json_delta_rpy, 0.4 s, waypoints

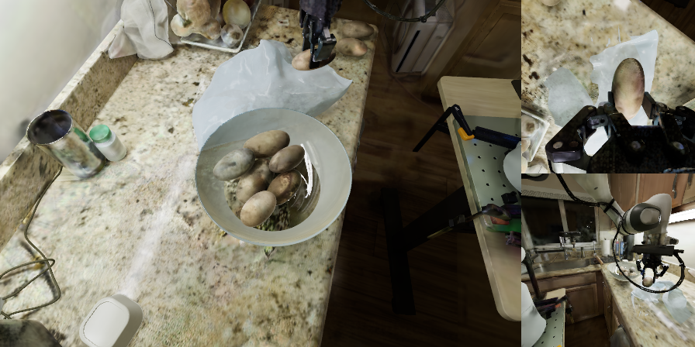R 547 -161 145, 1 -4 -100, -30 95 -4, 43. Camera 615 361 585, 4 -46 -89, -100 -7 -1

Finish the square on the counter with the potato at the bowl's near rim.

{"arm": {"position": {"x": 4.9, "y": -160.4, "z": -9.1}, "rotation": {"roll": 1.5, "pitch": 0.2, "yaw": -21.4}, "grip": 0.04}}
